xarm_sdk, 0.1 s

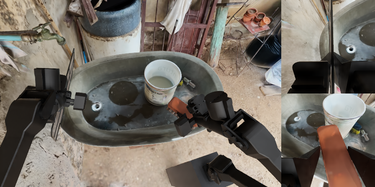R 243 -234 216, 67 20 -71, 29 -96 0, 57. L 432 212 253, 65 11 -76, -26 -90 -35, 2. Camera 74 3 767, 47 -15 -87, -30 -95 0
right.set_servo_cartesian([242.6, -233.7, 215.8, -180.0, -44.6, 16.6])
right.set_gripper_position(559)
left.set_servo_cartesian([431.7, 212.2, 252.8, -155.3, -33.6, -30.4])
left.set_gripper_position(19)

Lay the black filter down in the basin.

right.set_servo_cartesian([242.6, -233.7, 215.6, -180.0, -44.5, 16.6])
right.set_gripper_position(161)
left.set_servo_cartesian([431.8, 151.9, 251.4, -163.7, -36.1, -23.2])
left.set_gripper_position(4)
